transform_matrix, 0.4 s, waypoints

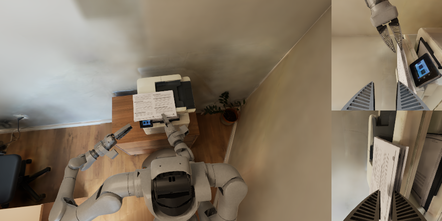R 404 5 350, 87 29 -40, -38 -12 -92, 22. L 338 230 397, 57 -82 0, 0 0 -100, 42. Camera -5 8 1465, 38 -2 -93, -10 -100 -2
right matrix: 0.317 -0.378 0.870 0.404 -0.948 -0.118 0.295 0.005 -0.009 -0.918 -0.396 0.350; gripper: 0.022
left matrix: -0.819 0.002 0.574 0.338 -0.574 -0.003 -0.819 0.230 0.000 -1.000 0.004 0.397; gripper: 0.042

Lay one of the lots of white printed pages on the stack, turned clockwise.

right matrix: 0.316 -0.377 0.871 0.388 -0.949 -0.123 0.291 -0.004 -0.003 -0.918 -0.397 0.350; gripper: 0.024
left matrix: -0.821 0.002 0.571 0.337 -0.571 -0.002 -0.821 0.230 0.000 -1.000 0.003 0.397; gripper: 0.044
